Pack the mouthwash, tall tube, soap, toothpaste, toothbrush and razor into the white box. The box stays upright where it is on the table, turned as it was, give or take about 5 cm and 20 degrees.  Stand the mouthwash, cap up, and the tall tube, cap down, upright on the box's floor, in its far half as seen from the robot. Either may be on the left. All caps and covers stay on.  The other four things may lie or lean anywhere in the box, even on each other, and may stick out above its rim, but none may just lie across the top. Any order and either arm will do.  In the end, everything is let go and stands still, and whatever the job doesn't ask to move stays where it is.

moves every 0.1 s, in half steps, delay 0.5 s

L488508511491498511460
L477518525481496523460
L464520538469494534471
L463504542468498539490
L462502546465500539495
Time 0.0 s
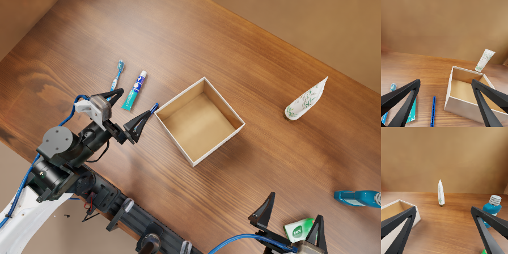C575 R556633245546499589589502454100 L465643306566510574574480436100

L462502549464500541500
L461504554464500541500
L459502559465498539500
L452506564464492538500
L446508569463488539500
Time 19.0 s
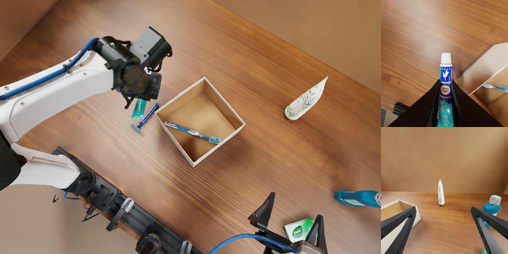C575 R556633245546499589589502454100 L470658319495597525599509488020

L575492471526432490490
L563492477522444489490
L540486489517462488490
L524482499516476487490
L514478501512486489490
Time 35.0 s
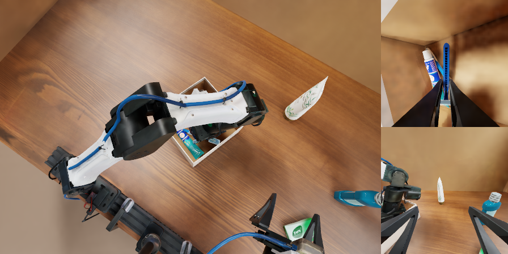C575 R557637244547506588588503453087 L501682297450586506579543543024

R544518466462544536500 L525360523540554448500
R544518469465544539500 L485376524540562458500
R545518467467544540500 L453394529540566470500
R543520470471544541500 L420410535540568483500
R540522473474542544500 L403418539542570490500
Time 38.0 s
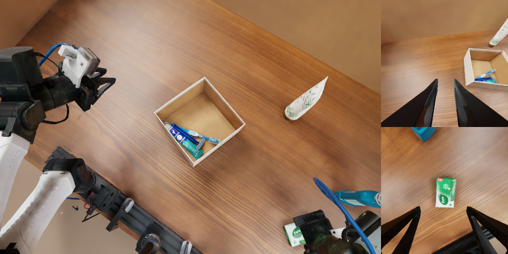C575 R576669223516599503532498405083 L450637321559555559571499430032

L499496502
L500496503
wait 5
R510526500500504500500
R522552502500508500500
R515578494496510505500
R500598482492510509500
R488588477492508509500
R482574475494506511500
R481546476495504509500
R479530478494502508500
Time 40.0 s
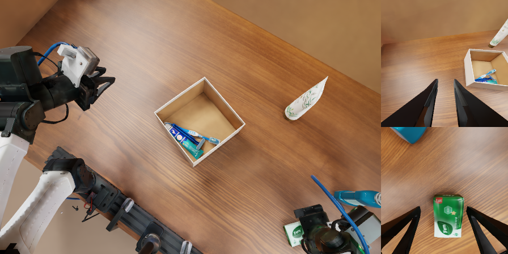C575 R583684226519598504527499404083 L450636321559554560571500430032

R491508492
R495504496
hold
hold
hold
R498500499500500500460
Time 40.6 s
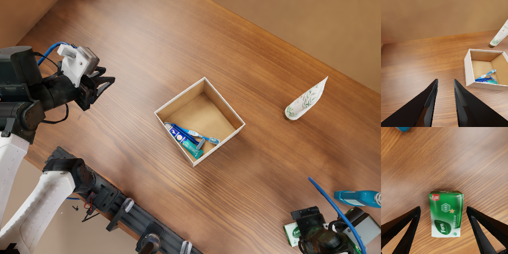C575 R581686224516599503526498404083 L450636321559554560571500430032

R498500499500498500460
R500500500500498500460
R500500500500498500460
R500500500500500500460
R500500500500500500460
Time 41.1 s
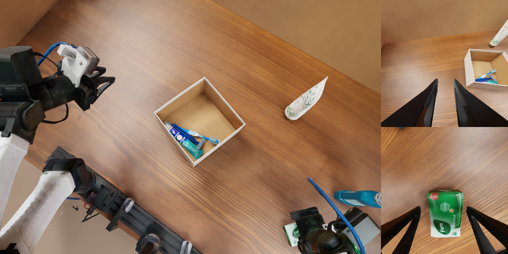C575 R580686224516599502526498403072 L450636321559554560571500430032

R499472502
R497444503500498500490
R483410527501482498490
R486380564509466489490
R472380594513448487490
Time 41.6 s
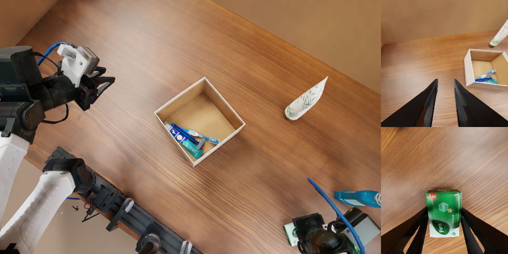C575 R580686224516599502526498403052 L450636321559554560571500430032

R452394603512436489490
R435410605508432494490
R429416605508430494490
R427420608509428495490
R424426606509428495490
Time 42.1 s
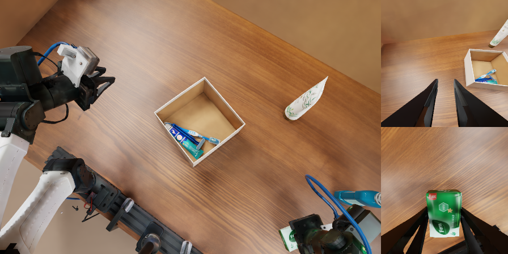C575 R573676224510599499535495406052 L450636321559554560571500430032

R419436605507426498490
R416442602506426499490
R415448604506426499490
R411452603507424501490
R408460603509422502490
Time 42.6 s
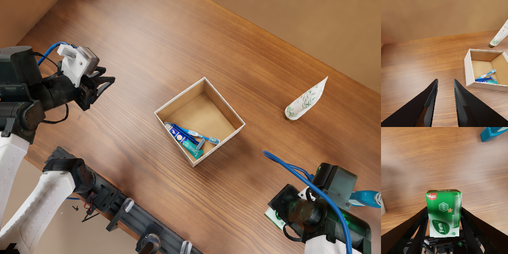C575 R559661243510599505573496432052 L450636321559554560571500430032

R405464600507422504490
R403476599507420504490
R402484598509420505490
R400492597508420506490
R397498594508418509490
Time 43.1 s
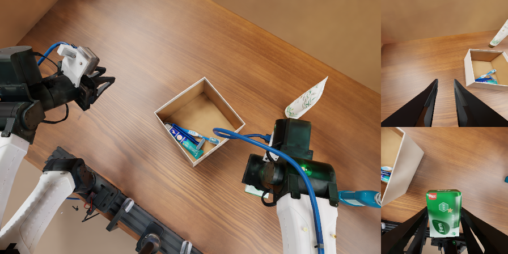C575 R542654263506599509596497473052 L450636321559554560571500430032

R403502586507424511490
R409504576507430511490
R425502563508440509490
R433498554508450509490
R452490533505464507490
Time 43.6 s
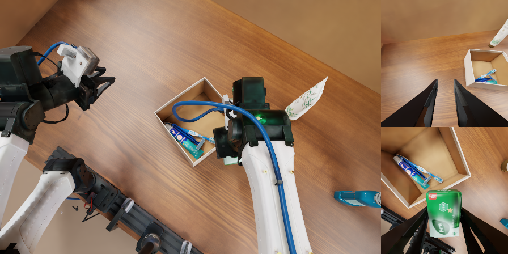C575 R524654283498599510598500521052 L450636321559554560571500430032

R465484521506478505490
R476480511507486504490
R478478511507490504490
R478478511507492504490
R478478511507492504490
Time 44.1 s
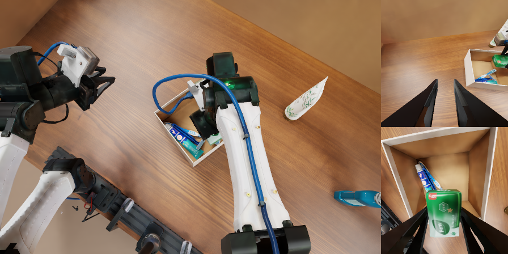C575 R511659296489599508584505554052 L450636321559554560571500430032

R481482508505494504490
R489488504
R496494502
hold
hold
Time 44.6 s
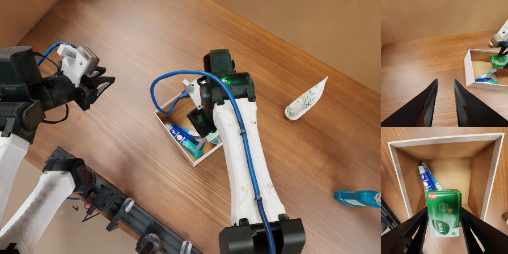C575 R510659297488599508580505559052 L450636321559554560571500430032

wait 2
R494522498
R488542495497500503490
R484570482490500510490
R484588463480500518490
R486592460478502521490
R490588461478502521490
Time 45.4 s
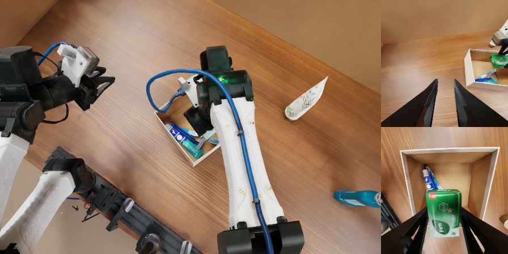C575 R508657298486599510579505561052 L450636321559554560571500430032

R495572468482502516490
R502558476487502513490
R508538484491502508490
R510526485492504504490
R511520486493504502490
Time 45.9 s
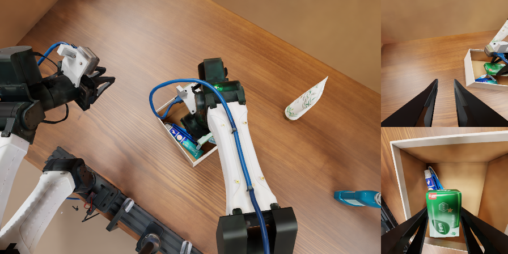C575 R504668296479598505577514562052 L450636321559554560571500430032

R513520487493504502490
R513518487494504501490
R513520487494504501490
R513516490
R508508494
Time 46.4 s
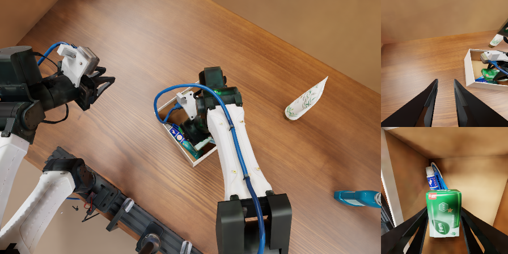C575 R502675294473596500576521562052 L450636321559554560571500430032

R503504497
hold
hold
hold
R500500500500500500515
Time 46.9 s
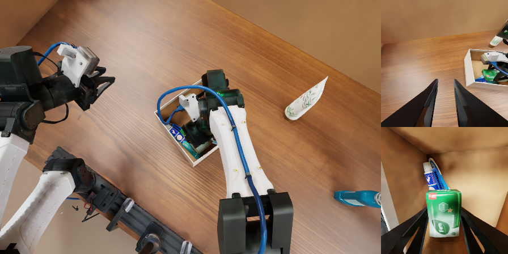C575 R503677293473596499577523560052 L450636321559554560571500430032

R500500500500500500515
R499500502500500500513
hold
hold
hold
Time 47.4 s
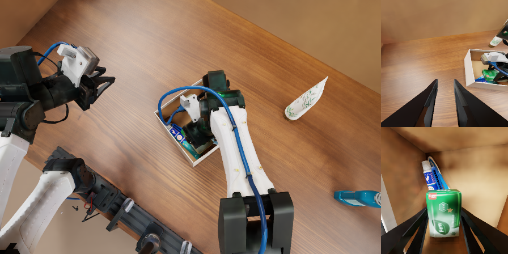C575 R503677292473596498577523560053 L450636321559554560571500430032

R502474507500504500500
R505450512503506500500
R515416523512526502500
R524392530522544502500
R543380517527560502500
R557378500533570501500
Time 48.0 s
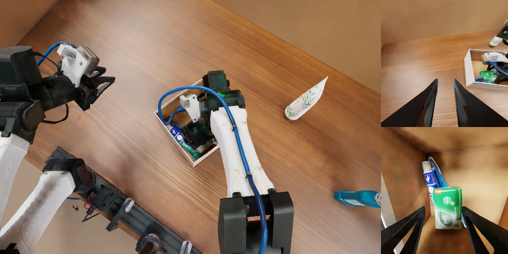C575 R503677292472596498577523560066 L450636321559554560571500430032

R579404469527572499500
R598428453521574496500
R612444442516572493500
R620448438518570491500
R624450434519566490500
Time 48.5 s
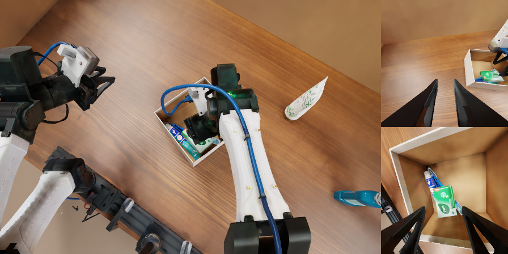C575 R507664295472595512587520545066 L450636321559554560571500430032

R628452432520564488500
R629456427518560484500
R631460426517558483500
R629462425515558481500
R630464423515556481500
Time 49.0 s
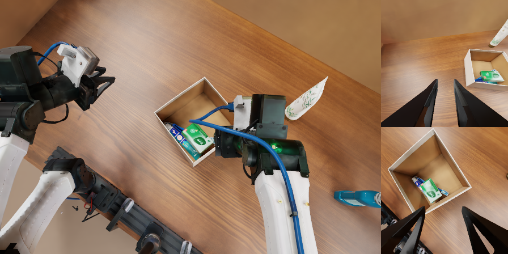C575 R527652285484592537599515506066 L450636321559554560571500430032

R630466420514554480500
R628468419512554482500
R627470418511552480500
R627470418509550479500
R625472417508548478500
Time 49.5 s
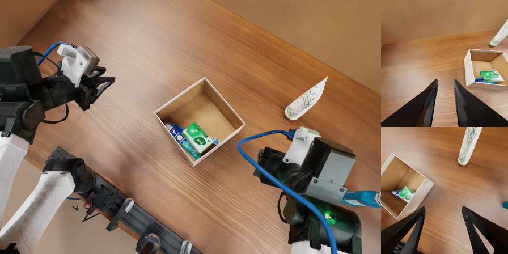C575 R553644270507587550595510469066 L450636321559554560571500430032

R625474417505548478500
R612480424502542478500
R603484432500538482500
R583498449496528486500
R570508462495524491500
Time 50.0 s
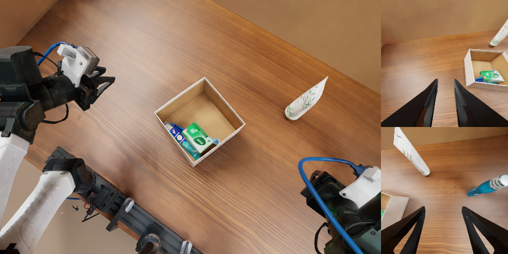C575 R580639254534580550578506437066 L450636321559554560571500430032

R545502477495514491500
R524496483496508492500
R512490489498506493500
R509492489497504495500
R508492491497504495500
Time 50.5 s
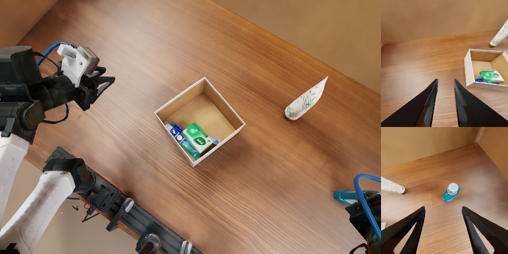C575 R601636242553574542560502420066 L450636321559554560571500430032

R509492489497504495500
R506492492497504495500
R505492494
R503492497
R501492498
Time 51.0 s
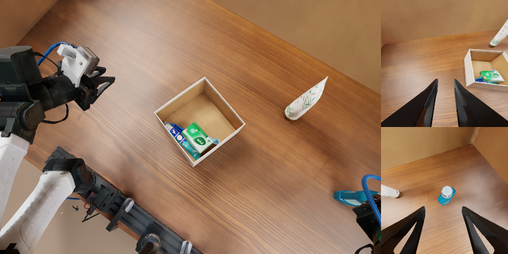C575 R605638241556573539557501418066 L450636321559554560571500430032

R500492500
R499492502
R499494502
R499494502
hold
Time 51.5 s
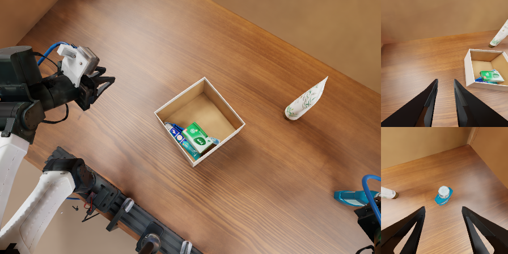C575 R606638239558573536555498416066 L450636321559554560571500430032

hold
hold
hold
R510516513502510501511
R522532523502522501511
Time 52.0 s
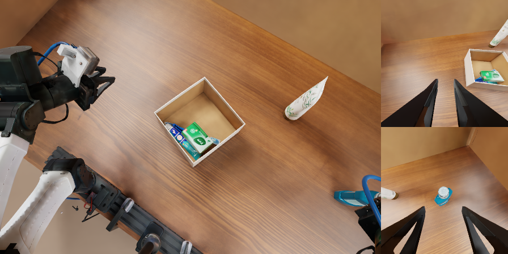C575 R606637239559572537555498416066 L450636321559554560571500430032

R532556527499524504506
R535580526495524509500
R538582520496516507500
R536582519496510507500
R525574513495506509500
R518570510494504511500
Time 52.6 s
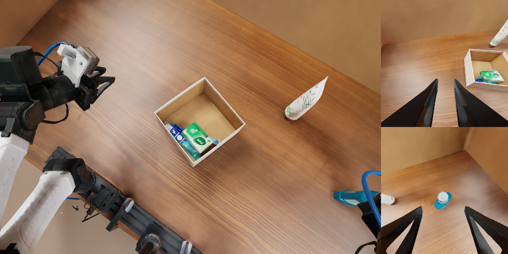C575 R609637241563569535551498414077 L450636321559554560571500430032

R507550504495504509500
R502534501498504506500
R498524499498502506500
R497524497498502506500
R496526499499502507500
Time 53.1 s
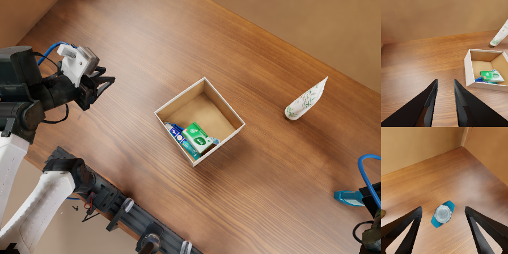C575 R618647246565569530544497410077 L450636321559554560571500430032

R496526499498502506500
R496524499498502506500
R497518497
R497510497
R498506499
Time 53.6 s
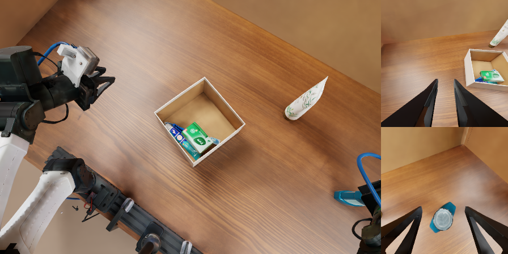C575 R619649247565570530544497410077 L450636321559554560571500430032

hold
hold
hold
hold
R500500500500500500460
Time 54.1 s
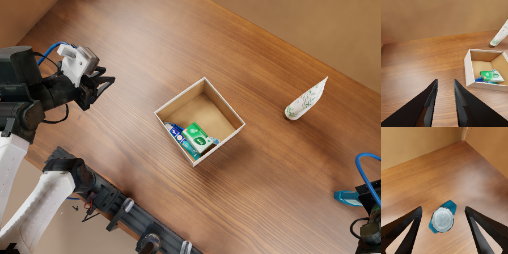C575 R619652247564572529543498410077 L450636321559554560571500430032

R500500500500500500460
R500500500500500500460
R500500500500500500461
R500500500500500500467
R500500500500500500467
R500500500500500500467
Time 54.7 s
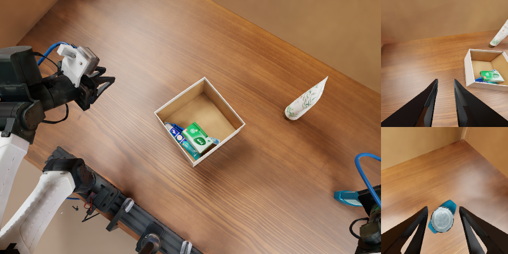C575 R619653246563572528543498410047 L450636321559554560571500430032

R500478500
R499454502
R487414510500496500490
R478378521504492495490
R454356547510480488490
R438336573516472480490
R419340586521466478490
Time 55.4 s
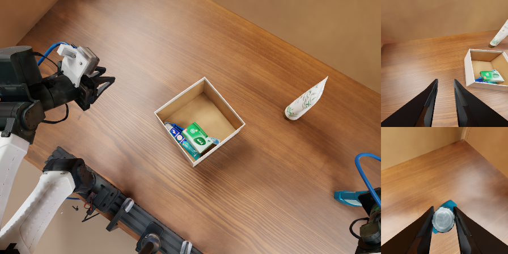C575 R618653246563573528543498410034 L450636321559554560571500430032

R408358587520464482490
R400378581517464486490
R396386580516464487490
R394388579519464487490
R394386579521466487490
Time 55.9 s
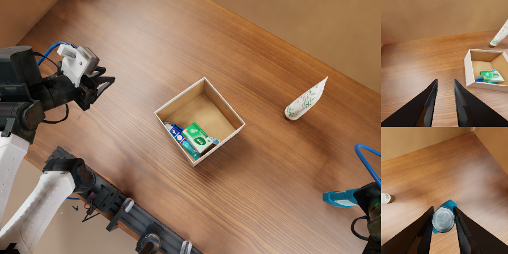C575 R607643251554579529552496415034 L450636321559554560571500430032

R394390576520466488490
R392394575520466491490
R391400573520466491490
R389410575519466492490
R388424576515466494490
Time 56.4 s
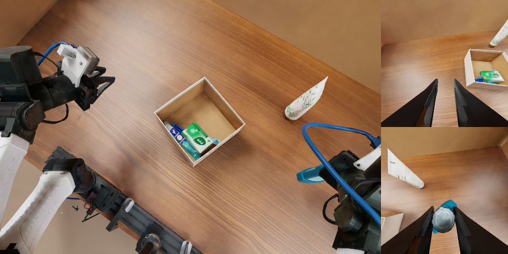C575 R584633267544579543574496432034 L450636321559554560571500430032

R390434578513468497490
R388438576513468497490
R387438575515466497490
R384440575517466498490
R384442575516464500490
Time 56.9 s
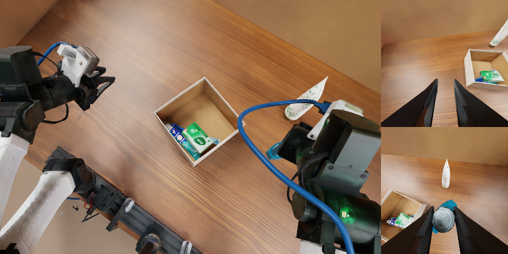C575 R561623281533576556588497452034 L450636321559554560571500430032

R384446575514464501490
R382448574514462501490
R390450565514464501490
R399450557514464501490
R418448547514470501490
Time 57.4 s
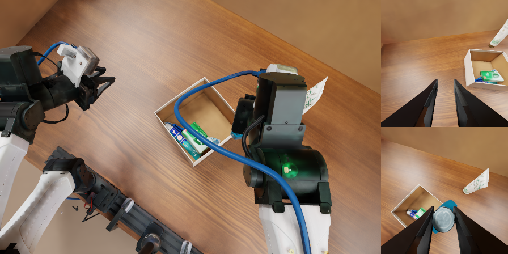C575 R534622298517576562597497478034 L450636321559554560571500430032

R431446539513474503490
R454446524513482503490
R470444514515486504490
R482442506516490503490
R485442506516492503490
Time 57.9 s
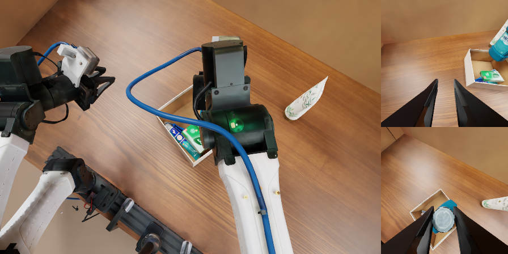C575 R513623312503576565600497499034 L450636321559554560571500430032

R485442506516492503490
R485442506516492503490
R488446505513494503490
R490456502510496503490
R496470499506498502490
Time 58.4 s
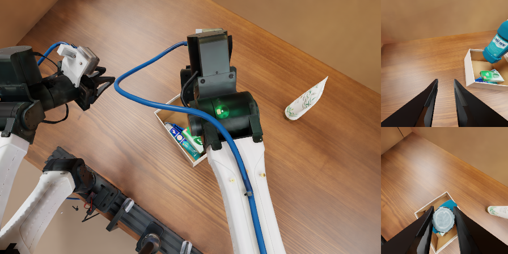C575 R508623315499577564600497505034 L450636321559554560571500430032

R498486496
R501490496
R501492496
R501492496
R501492496
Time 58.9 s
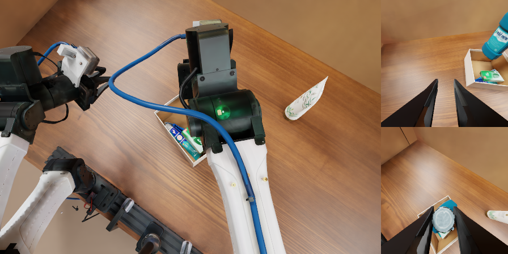C575 R507618317497573568600498508034 L450636321559554560571500430032

R500492497
R501492498
R501494498
hold
hold
